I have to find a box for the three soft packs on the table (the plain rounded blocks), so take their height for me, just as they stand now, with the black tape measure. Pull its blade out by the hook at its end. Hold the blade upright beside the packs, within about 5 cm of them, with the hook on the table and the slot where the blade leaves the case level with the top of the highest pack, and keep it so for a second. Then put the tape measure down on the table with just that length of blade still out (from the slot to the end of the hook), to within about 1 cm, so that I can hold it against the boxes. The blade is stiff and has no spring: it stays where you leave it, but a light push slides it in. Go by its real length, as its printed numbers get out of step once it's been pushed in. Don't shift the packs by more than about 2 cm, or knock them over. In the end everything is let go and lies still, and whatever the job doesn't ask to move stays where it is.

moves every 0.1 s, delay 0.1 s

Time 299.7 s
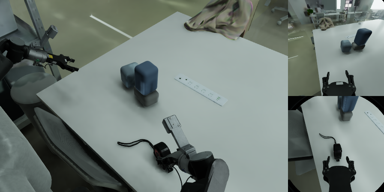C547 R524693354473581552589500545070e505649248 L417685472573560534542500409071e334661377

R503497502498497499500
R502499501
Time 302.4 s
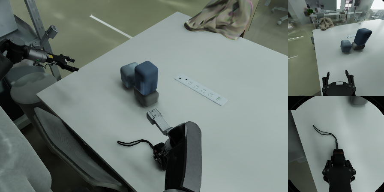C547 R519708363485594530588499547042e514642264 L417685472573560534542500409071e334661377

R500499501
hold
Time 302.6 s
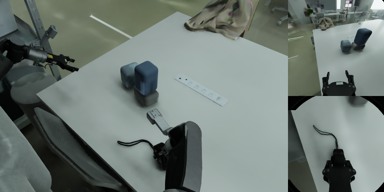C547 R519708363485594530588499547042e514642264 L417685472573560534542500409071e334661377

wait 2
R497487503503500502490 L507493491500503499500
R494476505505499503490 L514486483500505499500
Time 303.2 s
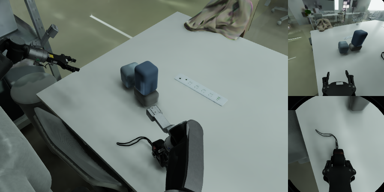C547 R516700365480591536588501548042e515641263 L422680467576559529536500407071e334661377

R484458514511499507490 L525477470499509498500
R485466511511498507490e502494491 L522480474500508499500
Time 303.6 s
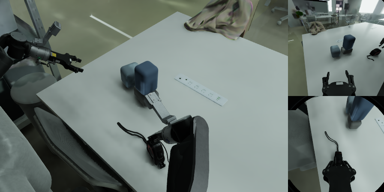C547 R509684371469582549586502550000e515640260 L431672455580557519525498403071e334660379

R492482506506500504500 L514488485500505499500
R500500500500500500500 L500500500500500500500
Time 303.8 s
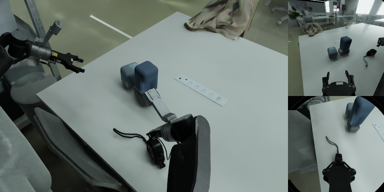C547 R508680372468579552586502550000e515639260 L433670453581557517523497403071e334660379

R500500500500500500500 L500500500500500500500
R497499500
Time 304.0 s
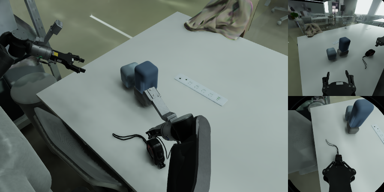C547 R508680372468579552587502550000e515639260 L433671453580557518523497403071e334660379

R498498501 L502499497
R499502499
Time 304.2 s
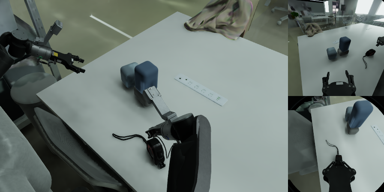C547 R508680372468579553586502550000e515639260 L433670453581557517523497403071e334660379

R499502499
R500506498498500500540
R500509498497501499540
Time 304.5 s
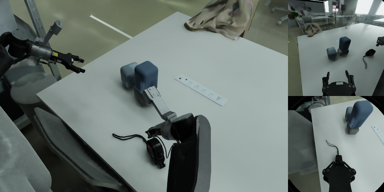C547 R508680372468579552586502550009e515639260 L433670453581557517523497403071e334660379

R501512498495501497540
R501513498495501497540
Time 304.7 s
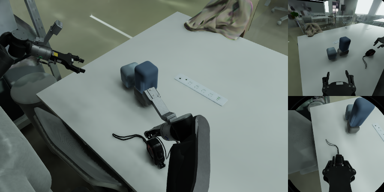C547 R508683372470581550587502549042e515639260 L433670453581557517523497403071e334660379

R501513498494501497529
R503515497494502496516
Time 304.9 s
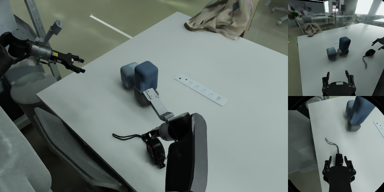C547 R509685371472584547588502548068e515639262 L433670453581557517523497403071e334660379

R502514497494501496500e504493506
R501515497494501497500e504493506
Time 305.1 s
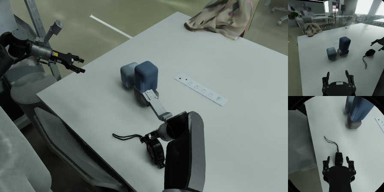C547 R509688371475586544588502548070e516638263 L433670453581557517523497403071e334660379

R503517496494501496500
R503520496494502496500
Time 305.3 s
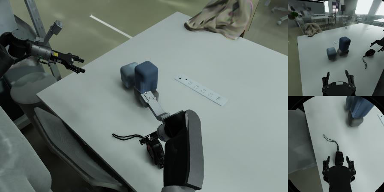C547 R509691370477589541588501547070e517638264 L433670453581557517523497403071e334660379

R503525496494502497500
R503526496495501497500
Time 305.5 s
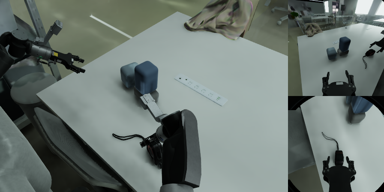C547 R510695370480591537589501545070e517638265 L433670453581557517523497403071e334660379

R502522495496501498500
R501519495496501499494
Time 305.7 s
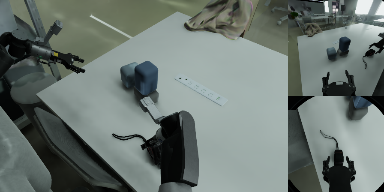C547 R511699369482592535589500545070e516639266 L433670453581557517523497403071e334660379

R502517496497500499494
R501515497497500499500
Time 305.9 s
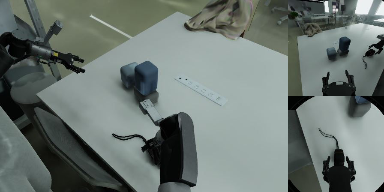C547 R511702369483593534589500545065e516640267 L433670453581557517523497403071e334660379

R501512497
R501510497
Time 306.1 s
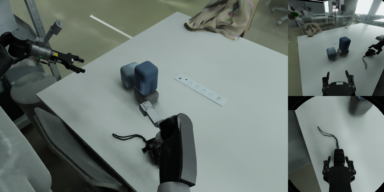C547 R511704368483593532589501545065e516640267 L433670453581557517523497403071e334660379

R501509497499501499500
R501510497
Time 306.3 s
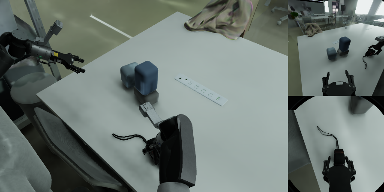C547 R512706368484593532590500544065e515641267 L433670453581557517523497403071e334660379

R500509497498500499500
R500509497e501498503
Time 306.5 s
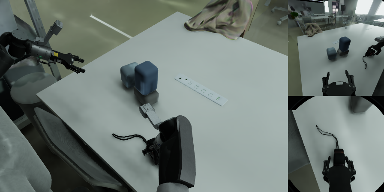C547 R512707368485594532590500544065e515641267 L433670453581557517523497403071e334660379

R500506498499500500460
R502503499499500500460
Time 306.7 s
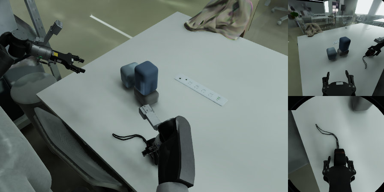C547 R511708368484594531590500544047e516640267 L433670453581557517523497403071e334660379

R502501499499500500460
R500501499499500500460
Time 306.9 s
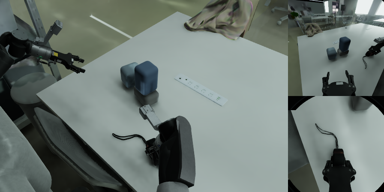C547 R512708368484594531590500544042e516640268 L433670453581557517523497403071e334660379

R500501499500500500460
R500501499500500500460
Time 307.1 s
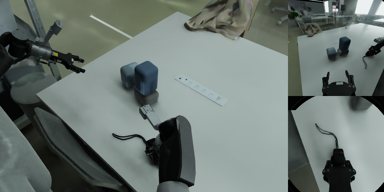C547 R512708368484594531590500544042e516640268 L433670453581557517523497403071e334660379

hold
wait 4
R498489501502500501490 L500500500500500500480
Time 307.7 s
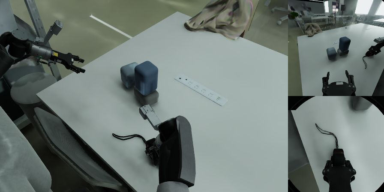C547 R512708367484594531590501544042e516640267 L433670453581557517523497403068e334660379

R495478504504500503490 L500500500500500500480
R492466509508499505490 L500500500500500500486
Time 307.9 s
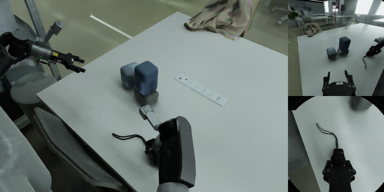C547 R510705367482593532590502544042e516640266 L433670453581557517523497403054e334660379

R491461512510499505490
R492464511509499504490
